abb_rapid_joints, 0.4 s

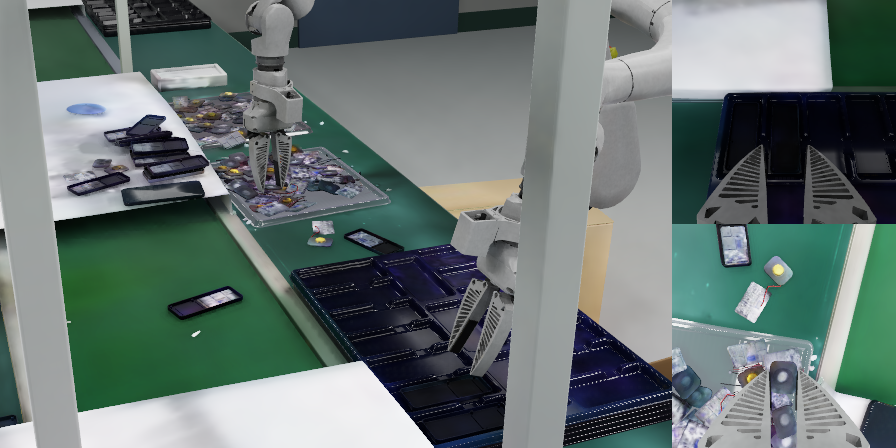R joints 39 -30 -138 -88 43 -22 46, 552 -166 72, 5 6 -100, 97 23 6, 35. L joints 41 80 26 -75 -55 66 -28, 508 619 92, 37 0 -93, 0 -100 0, 57. Camera 1126 1698 837, -33 -85 -40, -93 36 0
T_ROB_R: MoveAbsJ [39.4,-30.2,-138.1,-88.0,42.9,-22.3,46.0], vmax, fine, tool0;
T_ROB_R: g_MoveTo 35.2;
T_ROB_L: MoveAbsJ [41.3,79.7,26.1,-74.6,-54.6,65.9,-28.1], vmax, fine, tool0;
T_ROB_L: g_MoveTo 57.3;

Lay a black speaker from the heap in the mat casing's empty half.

T_ROB_R: MoveAbsJ [39.2,-27.9,-133.9,-95.0,44.5,-31.2,43.5], vmax, fine, tool0;
T_ROB_R: g_MoveTo 23.9;
